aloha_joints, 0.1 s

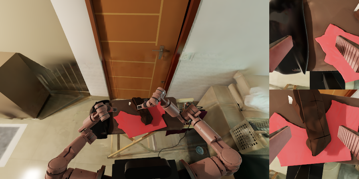R joints -13 94 61 -71 26 112 43, 486 -71 203, 43 7 -90, 14 -99 -1, 81. L joints -139 -94 126 -109 -18 127 -63, 488 232 165, 39 -3 -92, -1 -100 3, 76. Camera -58 46 1129, 62 -4 -78, -7 -100 -1
[-2.418, -1.640, 2.201, -1.909, -0.311, 2.212, -1.098, 0.93, -0.232, 1.641, 1.069, -1.238, 0.455, 1.959, 0.749, 0.99]

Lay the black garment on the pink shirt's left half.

[-2.404, -1.579, 2.151, -1.954, -0.352, 2.250, -1.052, 1.00, -0.233, 1.637, 1.071, -1.236, 0.457, 1.961, 0.747, 1.00]
